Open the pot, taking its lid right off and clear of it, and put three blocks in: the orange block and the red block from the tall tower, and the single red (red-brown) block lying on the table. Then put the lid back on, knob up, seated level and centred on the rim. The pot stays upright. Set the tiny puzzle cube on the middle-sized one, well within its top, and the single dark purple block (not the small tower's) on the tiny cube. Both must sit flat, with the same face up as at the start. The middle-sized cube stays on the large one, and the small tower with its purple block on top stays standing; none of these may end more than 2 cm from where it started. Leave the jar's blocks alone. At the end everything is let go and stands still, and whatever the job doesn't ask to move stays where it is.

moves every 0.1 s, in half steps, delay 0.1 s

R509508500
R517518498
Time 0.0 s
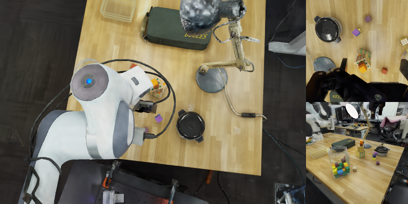C579 R485688281516599503403515518087e467586165

R546544496499502503491
R571568493499502503491
R600594492500504504485
R617612489499504507491
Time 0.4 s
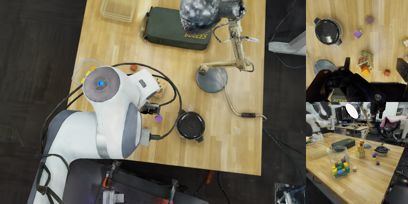C579 R492695280514599502403513521075e469585169

R626620489500504509485
R628624488499506510491
R627624491499506510487
R625624492499506510493
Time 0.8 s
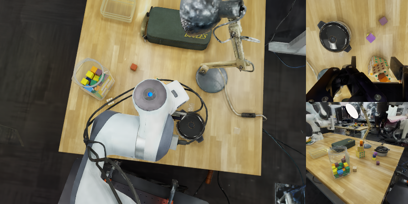C579 R510713278509600501403508525057e476585180

R623626493499506512495
R621626496499506512500
R615622502499506512500
R610618507500504509500
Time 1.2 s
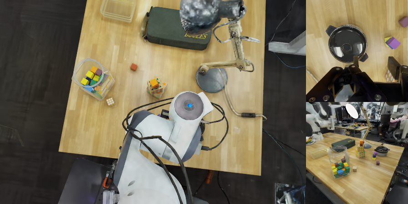C579 R527731274503600500404503529053e485589195

R587602510501502506500
R567586511
R542562514
R524542514
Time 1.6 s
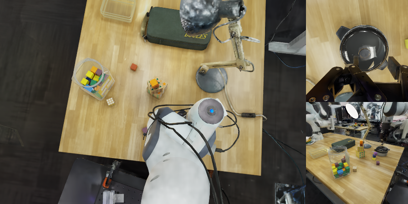C579 R538745274500600499405501530053e493594207

R514520513
R511508512
R508500511
R507498510
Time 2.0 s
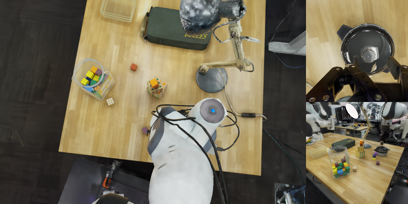C579 R539748274500600499405501530053e496596210

R507498508
R507498508
R506500506
R505500504
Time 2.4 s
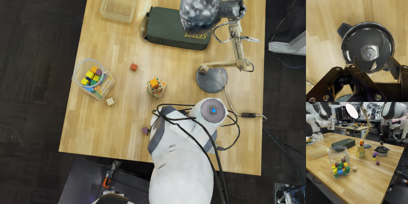C579 R539747275500600500405500530053e496597210

hold
hold
hold
hold
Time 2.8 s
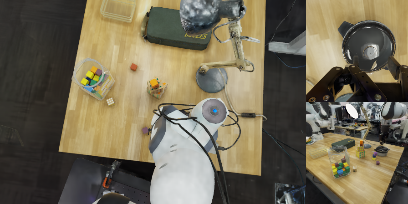C579 R540748275500600500405500530053e496597211

hold
R499510498
R501522497
R500538496
R500548496498502501500
R499548498
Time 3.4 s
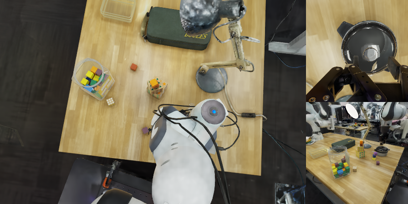C579 R539751275500600500405500530053e498598213

R500544500
R502532504
R502522504
R504512503
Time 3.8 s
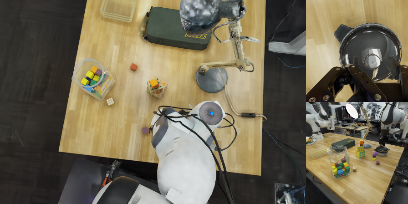C579 R539757275500600500405500530053e500601216

R503504501
hold
hold
hold
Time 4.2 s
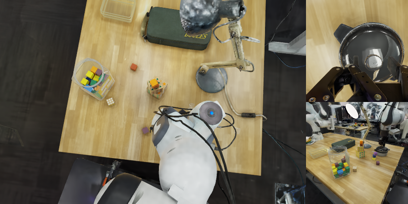C579 R540758275500600500405500531053e500602217

hold
R500498500500500500460
R500498500500500500460
R500498500500500500460
R499498498500500500461
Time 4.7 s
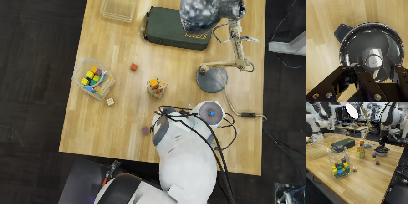C579 R540758275500600500405500531029e500602217

R499498498500500500470
R499498498500500500471
R493482490498500501471
R488466482496500502471
R490446478
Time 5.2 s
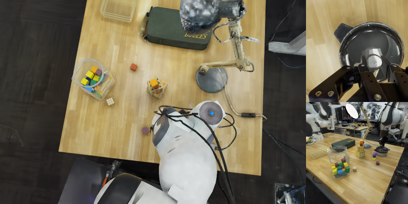C579 R540758275500600500405500531028e500601216

R492428473
R510436442
R526448413
R545472373
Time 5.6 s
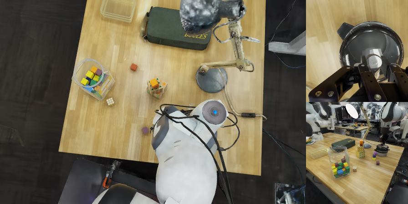C579 R542751273500600500405500531028e499598212

R558488351
R567498341
R571504346
R584508364
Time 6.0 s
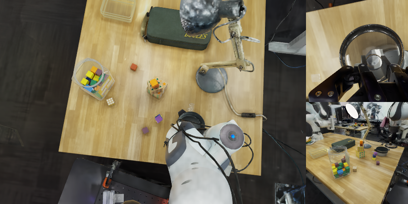C579 R553751251499600498405499531028e502596204

R592512380
R603516426
R612524467
R602532534
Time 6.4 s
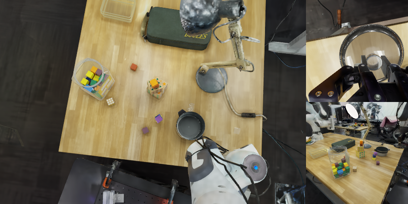C579 R568752236499600499405500531028e508597201

R590540583
R556542629
R531540658
R507538673497502504490
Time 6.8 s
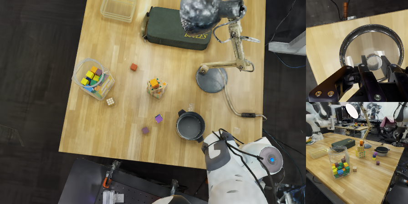C579 R579756249500600500404500529028e515604208

R493536677
R490542658
R492548636496504502490
R499558591
